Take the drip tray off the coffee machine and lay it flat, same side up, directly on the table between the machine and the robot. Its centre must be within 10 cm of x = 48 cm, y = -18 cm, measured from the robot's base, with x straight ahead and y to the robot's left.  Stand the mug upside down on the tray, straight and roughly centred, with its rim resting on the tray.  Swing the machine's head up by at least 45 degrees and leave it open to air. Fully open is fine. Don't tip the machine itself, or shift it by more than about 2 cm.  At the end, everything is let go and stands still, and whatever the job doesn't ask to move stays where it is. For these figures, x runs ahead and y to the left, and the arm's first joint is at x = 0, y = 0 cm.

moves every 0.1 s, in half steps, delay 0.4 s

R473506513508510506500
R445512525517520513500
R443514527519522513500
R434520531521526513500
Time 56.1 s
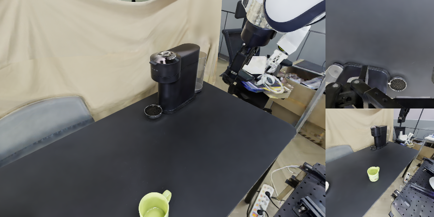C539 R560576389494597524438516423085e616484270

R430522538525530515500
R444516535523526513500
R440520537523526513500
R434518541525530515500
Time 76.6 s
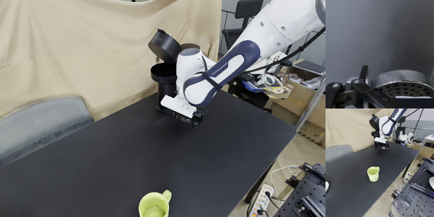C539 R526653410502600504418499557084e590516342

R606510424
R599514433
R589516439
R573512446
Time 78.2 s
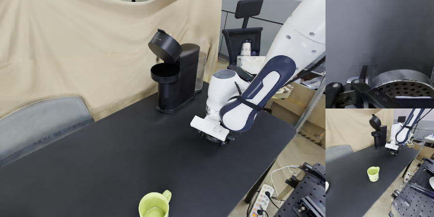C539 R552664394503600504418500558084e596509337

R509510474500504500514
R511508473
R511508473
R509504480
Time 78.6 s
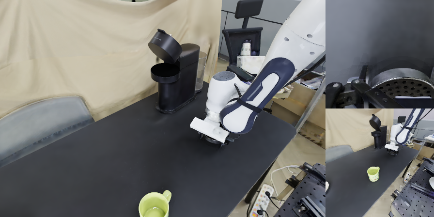C539 R552666393503600504418500558084e595510338

R503498490
R502496494
R502496494
R502496494
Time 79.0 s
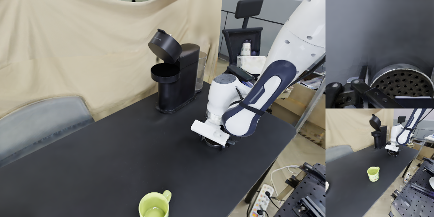C539 R553667391503600504419500559085e595510338

R502496494
R502496496
R502496498
R502496500
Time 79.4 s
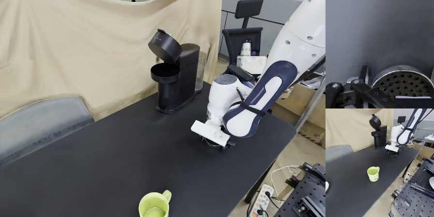C539 R553667391502600504419499559085e595510338

R502496502
R500496504
R500494506
R500496506
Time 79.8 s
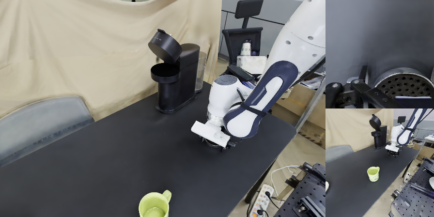C539 R553667390503600504419500559085e595510338

R500496506
R500496504
R500498504
hold
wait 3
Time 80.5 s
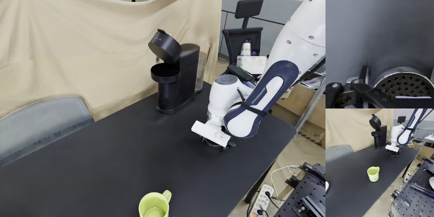C539 R553667390503600504420499559085e595510338

R494492492
R487484485
R478458471486500509500
R472434457475502517500
R465422444463500524471
R467420436459498526471
R462436424461496526473
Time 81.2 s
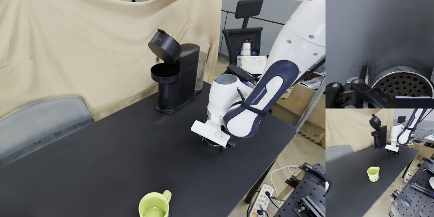C539 R552666390502600504419499559085e596509337

R452452416461496526483
R454466424469496522492
R446472425469496524500
R440474425467498526500
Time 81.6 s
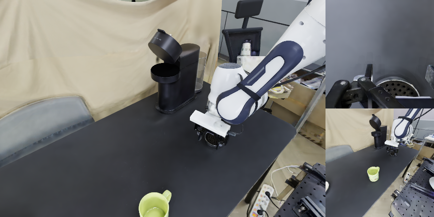C539 R546656383491599489421499561069e604505334

R442476433469498526500
R438476433467498528500
R434476431465500528500
R437476437467500528500
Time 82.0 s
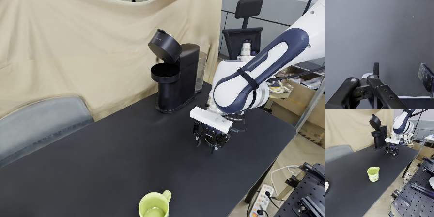C539 R540651372482595475420501560056e609504333

R433478435467500530500
R429476434466500532500
R433478439467500530500
R429476438467500530500
